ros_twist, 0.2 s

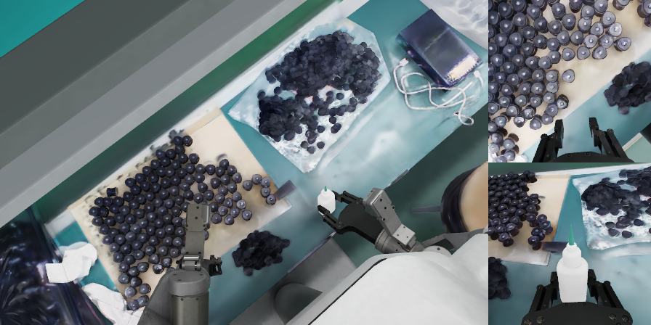R 176 -185 61, 86 17 -48, 13 -98 -11, 37. L 256 108 100, 20 -17 -97, -65 -76 0, 35. Camera 193 45 1054, 17 -14 -98, -64 -77 0

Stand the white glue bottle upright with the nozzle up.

right_twist: {linear: {x: -0.021, y: 0.006, z: -0.021}, angular: {x: -0.05, y: -0.41, z: 0.08}}
right_gripper: {position: 0.026}
left_twist: {linear: {x: 0.000, y: 0.000, z: 0.000}, angular: {x: 0.00, y: 0.00, z: 0.00}}
left_gripper: {position: 0.033}
